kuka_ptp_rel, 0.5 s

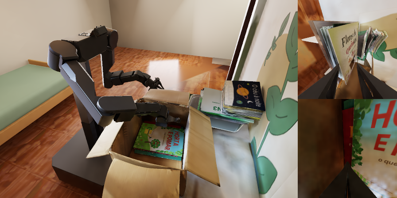R joints -62 22 87 -68 -113 -25 51, 491 -40 56, -6 49 -87, 10 -87 -49, 0. L joints -9 -5 9 116 88 42 -19, 392 254 96, 89 -11 -43, 43 -6 90, 44. Camera 682 -800 768, -29 77 -56, 94 35 0

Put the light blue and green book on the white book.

R: PTP_REL {A1 -0.02, A2 0.09, A3 -0.09, A4 -0.07, A5 0.08, A6 -0.02, A7 0.11}
L: PTP_REL {A1 0.04, A2 -0.01, A3 0.00, A4 -0.05, A5 -0.02, A6 -0.03, A7 -0.01}
L: GRIP(45.0)
